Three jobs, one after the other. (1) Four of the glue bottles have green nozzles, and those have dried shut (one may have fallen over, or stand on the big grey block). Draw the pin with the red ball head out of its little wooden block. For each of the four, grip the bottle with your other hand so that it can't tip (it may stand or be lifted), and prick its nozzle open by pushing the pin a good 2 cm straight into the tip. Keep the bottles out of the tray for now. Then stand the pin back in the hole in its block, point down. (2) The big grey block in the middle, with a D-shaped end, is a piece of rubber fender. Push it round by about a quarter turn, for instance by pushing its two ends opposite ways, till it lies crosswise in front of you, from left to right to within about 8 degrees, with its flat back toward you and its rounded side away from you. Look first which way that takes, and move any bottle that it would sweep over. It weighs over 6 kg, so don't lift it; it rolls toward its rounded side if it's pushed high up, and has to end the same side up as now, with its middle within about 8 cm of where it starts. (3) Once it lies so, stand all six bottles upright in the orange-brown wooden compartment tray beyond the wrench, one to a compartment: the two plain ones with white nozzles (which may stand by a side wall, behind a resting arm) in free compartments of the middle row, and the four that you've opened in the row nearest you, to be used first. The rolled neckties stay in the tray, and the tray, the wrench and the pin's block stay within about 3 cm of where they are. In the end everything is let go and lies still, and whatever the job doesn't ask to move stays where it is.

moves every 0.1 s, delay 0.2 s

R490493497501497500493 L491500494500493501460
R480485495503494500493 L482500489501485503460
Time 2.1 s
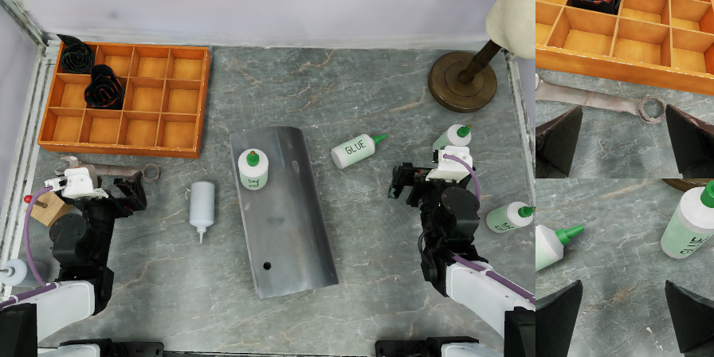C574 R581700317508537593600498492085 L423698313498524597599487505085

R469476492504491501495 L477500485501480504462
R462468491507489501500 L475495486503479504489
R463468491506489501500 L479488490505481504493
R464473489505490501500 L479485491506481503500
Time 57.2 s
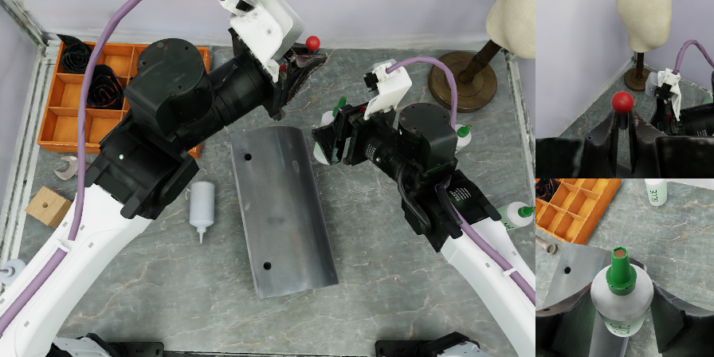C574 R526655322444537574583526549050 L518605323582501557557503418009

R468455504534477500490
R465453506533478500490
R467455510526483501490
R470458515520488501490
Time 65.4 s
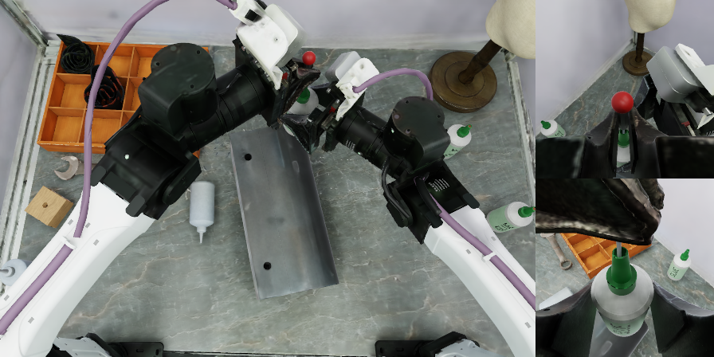C574 R511639324423510563563499578050 L517614323581510557558501418009

R504523496492501497490 L501466499508501493492
R504522496492501497490 L501466499508501493492
R505522497492502496490 L502467500509501493492
R505522497492502496490 L502466499509501493492
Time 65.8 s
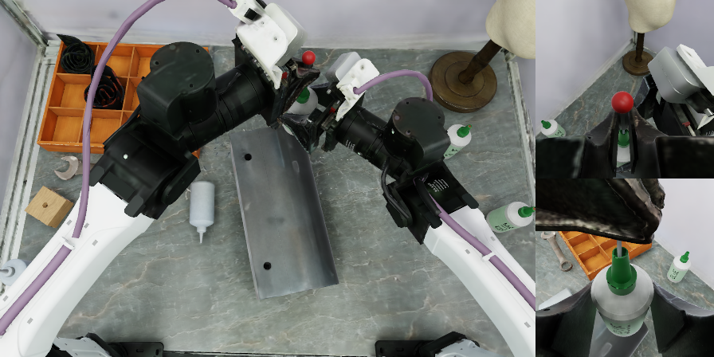C574 R511639324423509563563498578050 L517614323581510557558500418009

R505522497492502496490 L502466500509501493492
R505522497492502496490 L502466500509501493492
R505522497492502496490 L501466500509501493492
R505521497492502496490 L502469500509501493492
R504517496493501497490 L502477500507501494492
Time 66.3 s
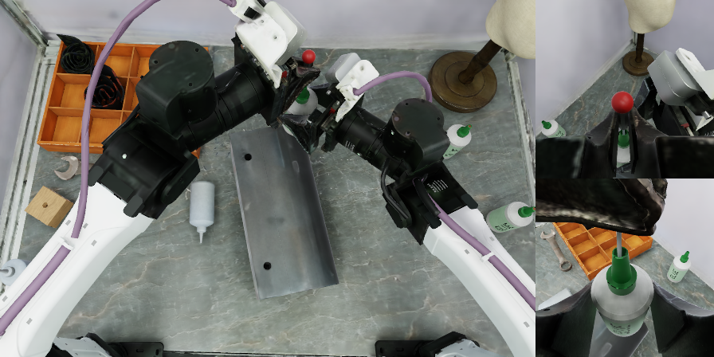C574 R511640324423509563563498577050 L517612323581509558558501418009

R502513496494500498490 L502483500506500496492
R500507496496499499490 L501487501504500497492
R500502497 L500491501503500498492
R499498498 L500494500
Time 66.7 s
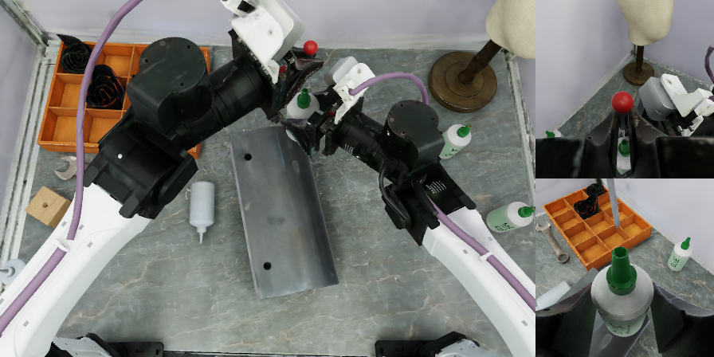C574 R512644324425515564565501576050 L518607323582504557557502418009

R499496499
R499495499 L500503500
R499495500 L500503500
R499496500 L500503500
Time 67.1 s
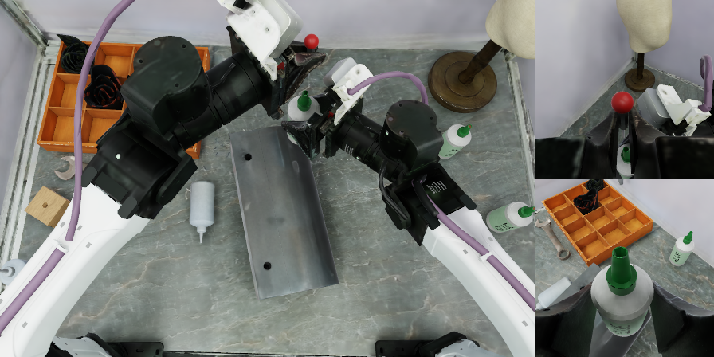C574 R513646323425517564565502576050 L518604323582500557557504418009

R499496500 L500504500
R499497500 L500503500
R499497500 L500503500
R499497500 L500504500
R499497500 L500504500
R499497500 L500503500
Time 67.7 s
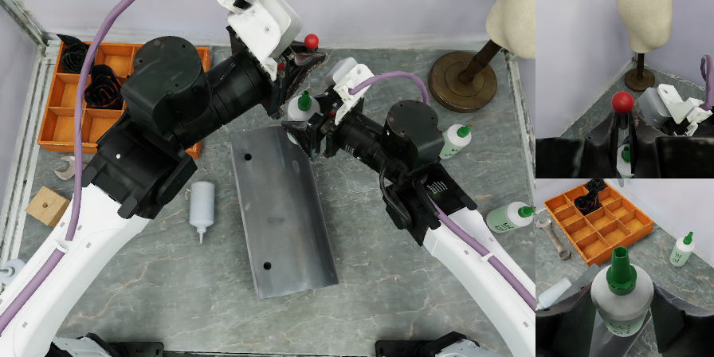C574 R513645323425517564565502576050 L518604323582500557557504418009

R499497501 L500503500
R499497501 L500503500
R499497501 L500503500
R510500494 L500503500
R521502487502499501490 L500503500
R520507502503498501490 L500503500
R513512520504497502490 L500503500
R501517537504496502490 L500503500
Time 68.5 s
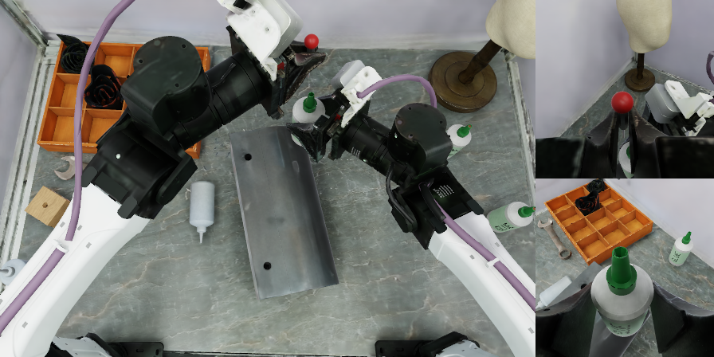C574 R518644321425515564565502576050 L518604323582500557557504418009

R492526545502495500490 L500502500
R489524548502496499490
R487515547504496500490
R490506535505497500490
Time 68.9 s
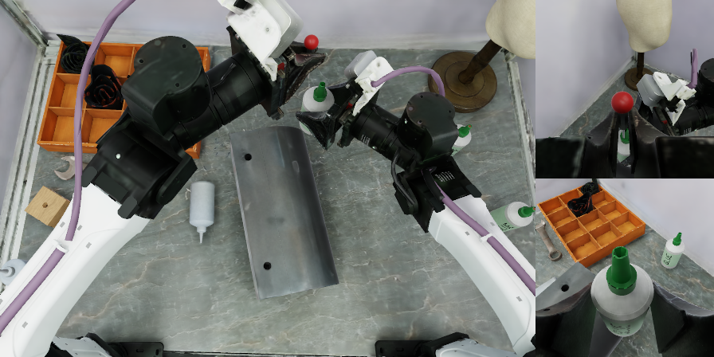C574 R518651332423513563563503577050 L518605323582501557557503418009

R490510534504497499490
R490517535503497498490
R488523542502497498490
R491526534501498497490
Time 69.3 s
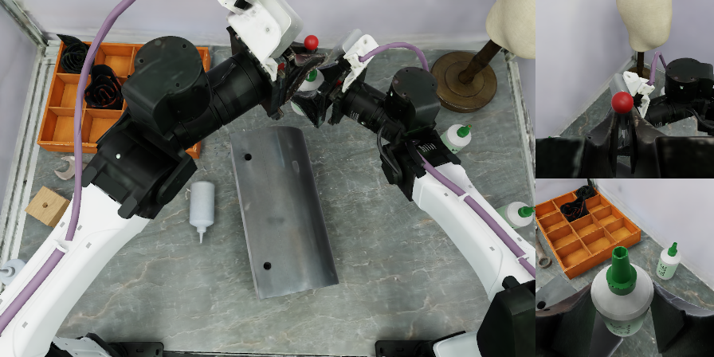C574 R515652342421510561561502579050 L518605323582501557557503418009

R493533531500499497490
R494535530
R493535535
R495531529
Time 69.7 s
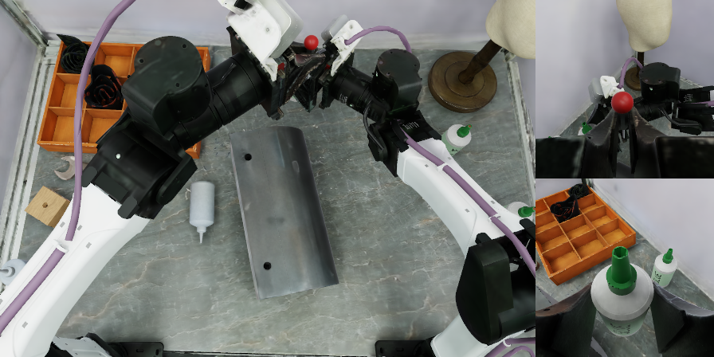C574 R512659352420511560560502580050 L518605323582501557557503418009

R497536527
R497537526501499498490
R496539530503499499490
R497534524
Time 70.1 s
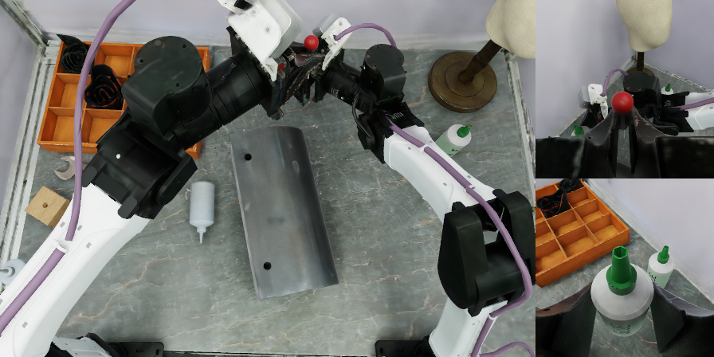C574 R510668359420512559560503580050 L518605323582501557557503418009

R498541520
R497542519
R497532518503499499490
R498537515
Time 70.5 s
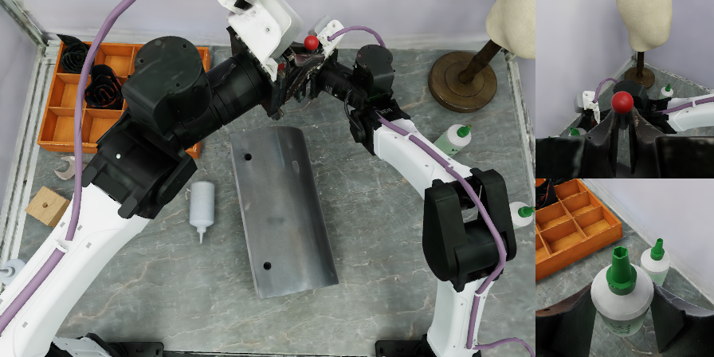C574 R510677365420512559560503580050 L518605323582501557557503418009

R500539510
R500532508
R500531506
R500528505
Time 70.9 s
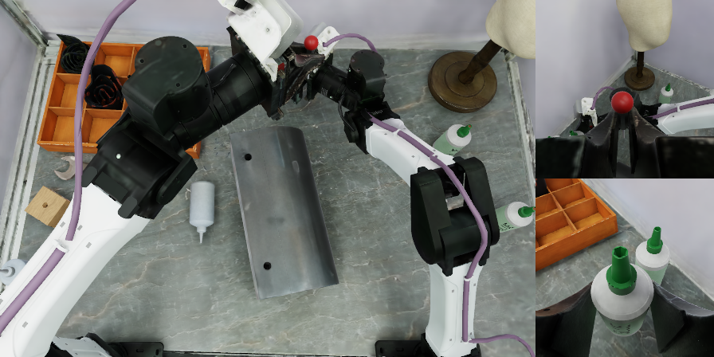C574 R509687368420511559560503580050 L518605323582501557557503418009

R500526504
R500527503
R500525502
R501524502
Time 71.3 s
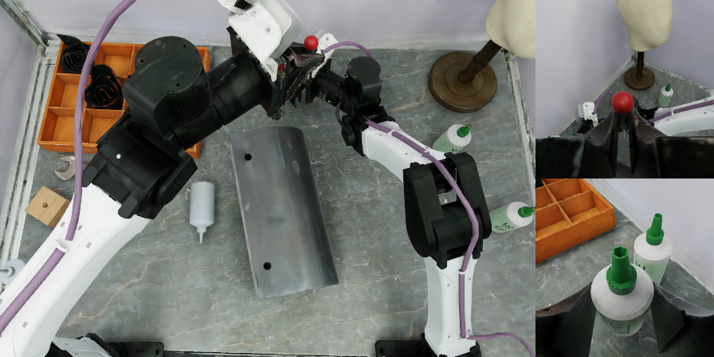C574 R509691369420510559560502580050 L518605323582501557557503418009

R501524501
R501526501
R501528501
R501530501
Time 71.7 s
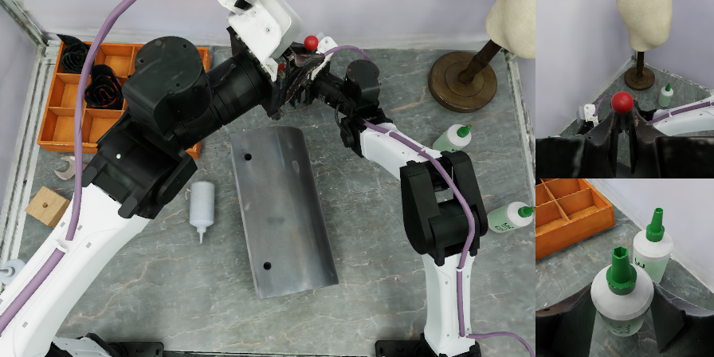C574 R509692369420509559560502580050 L518605323582501557557503418009

R501528500499500497490
R501523500
R501520500
R501518500
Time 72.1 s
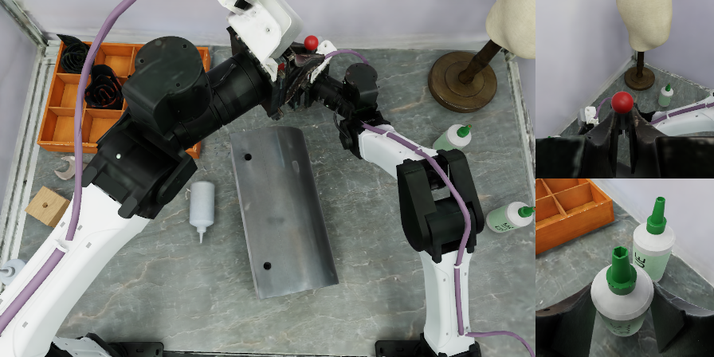C574 R509695369420509559560502580050 L518605323582501557557503418009

R501519500
R501519500
R501519500
R501515499
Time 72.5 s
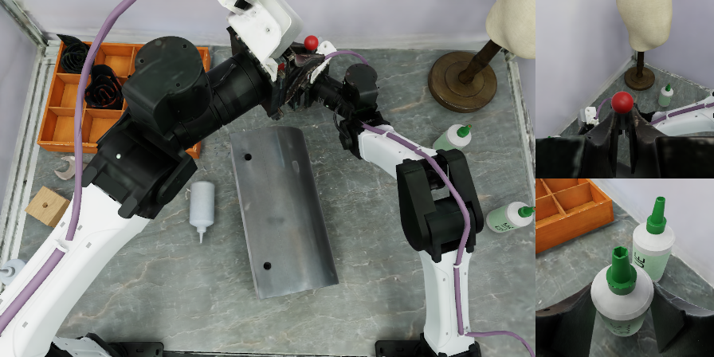C574 R509696369420509559559501580050 L518605323582501557557503418009

R501507500
hold
hold
R500500500499500500529
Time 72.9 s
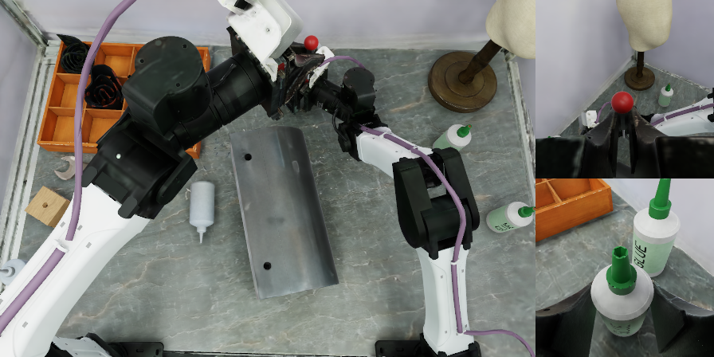C574 R509700369420511559559500581050 L518605323582501557557503418009

R500500500499500500529
R500500500499500500528
hold
R500502499
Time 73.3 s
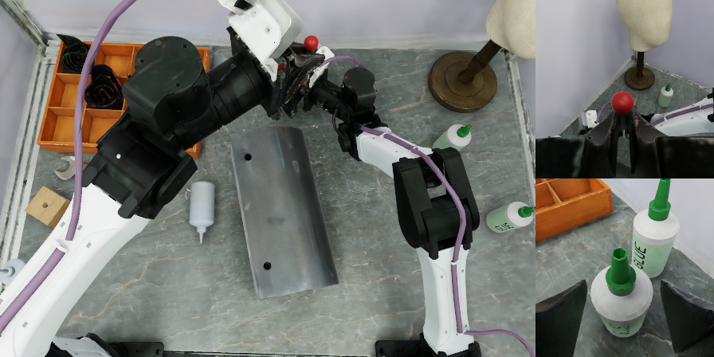C574 R509699369420510559559499581077 L518605323582501557557503418009

hold
R500502499
R509494493
R518486486
R527475479
R533462473
R534456473501500501500
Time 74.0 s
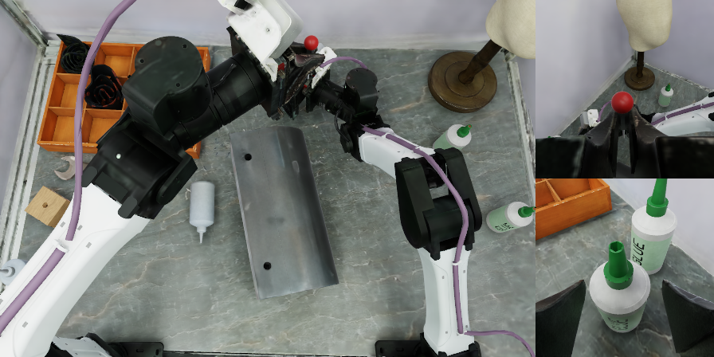C574 R513699367420512559560501580078 L518605323582501557557503418009

R533460472501501501500
R532472471
R534492472498504500500
R537504473498507500500
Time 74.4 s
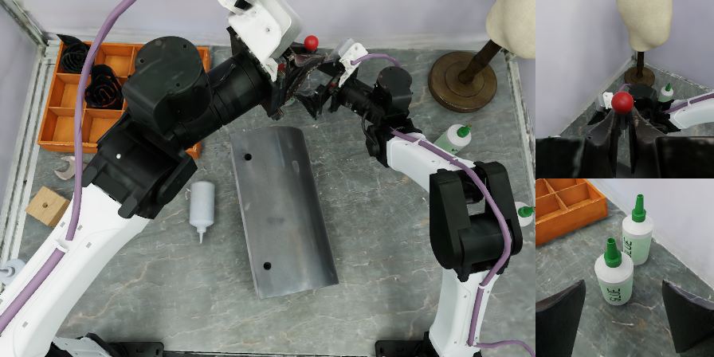C574 R523686362422510562562500579078 L518605323582501557557503418009

R539512474499509500500
R530508481500508500500
R529502481502509500500
R530496478503511500500
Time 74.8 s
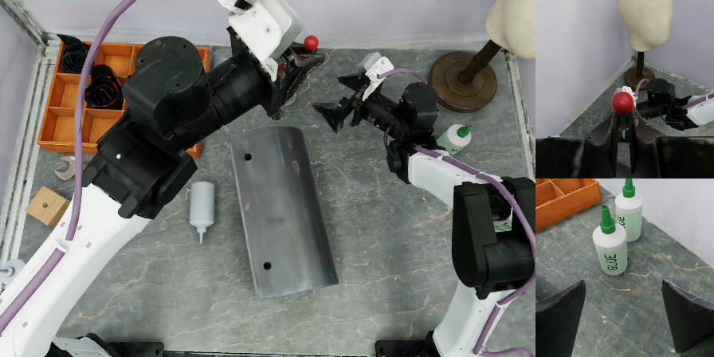C574 R535689355426513566567502575078 L518605323582501557557503418009

R535497472503513500500
R530495479503511500500
R530495479503512500500
R530497476502513500500
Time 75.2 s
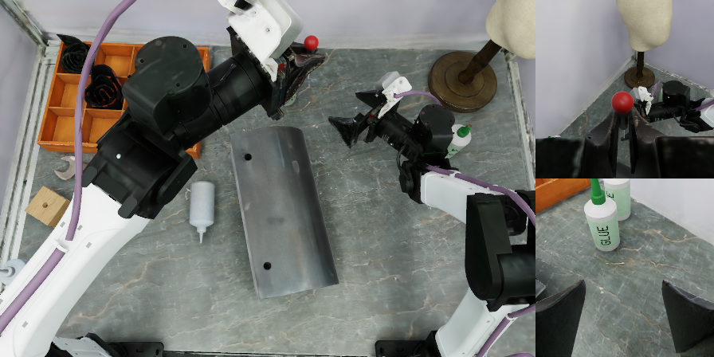C574 R544691348432514572573502568078 L518605323582501557557503418009

R534501468500514500500
R528499475500512501500
R529497476501513501500
R529499474500513501500
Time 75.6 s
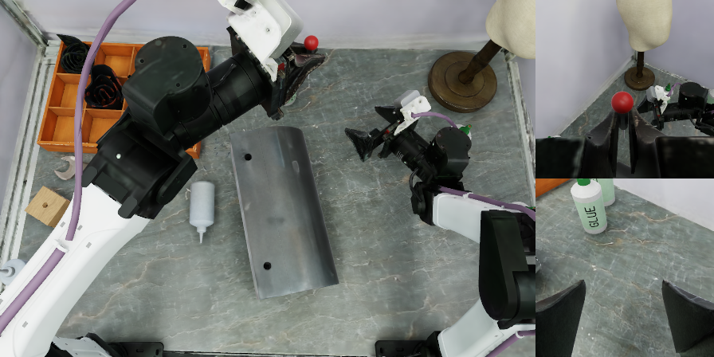C574 R553692341441515579580501560078 L518605323582501557557503418009

R533503466498515501500
R528500474499513501500
R529499475500513501500
R530502474499514501500
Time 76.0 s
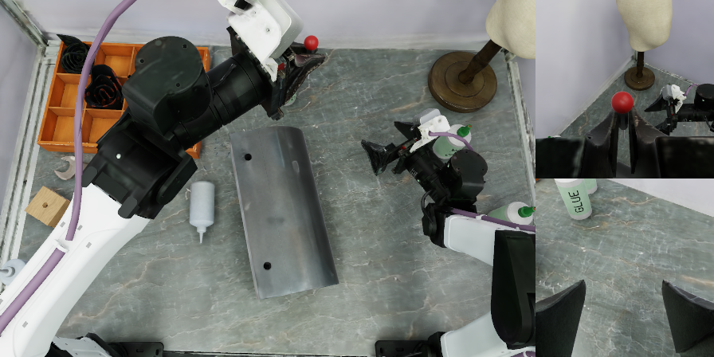C574 R562693333451516586587501550078 L518605323582501557557503418009

R535507467498515501500
R529504473498513501500
R530503476499513501500
R532504477499514501500
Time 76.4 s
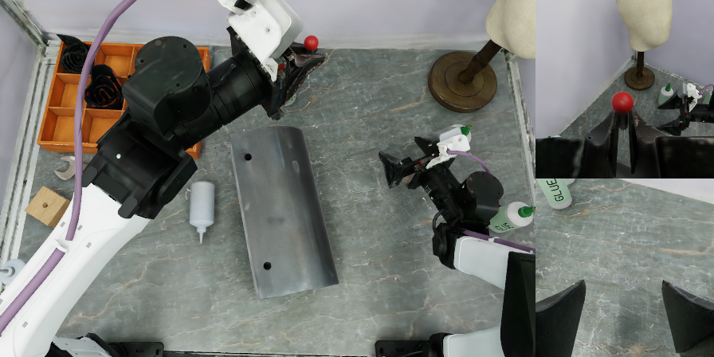C574 R572693326462517591592500539078 L518605323582501557557503418009

R538509472498516501500
R531508477498514501500
R531508486500514501500
R530508494501513501500
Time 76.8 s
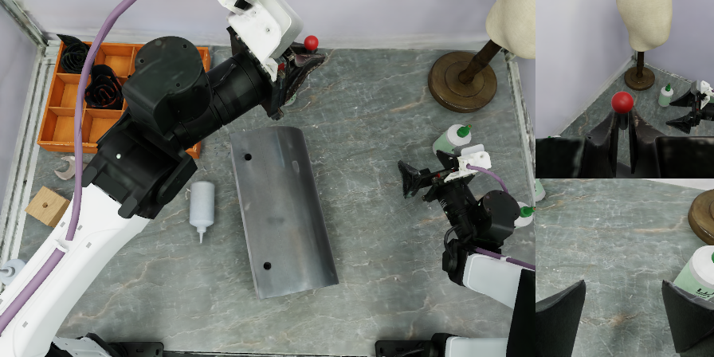C574 R584695319477519595597500524078 L518605323582501557557503418009

R533510496501513501500
R531514495499513502500
R520512495499510502500
R515508498500508502500
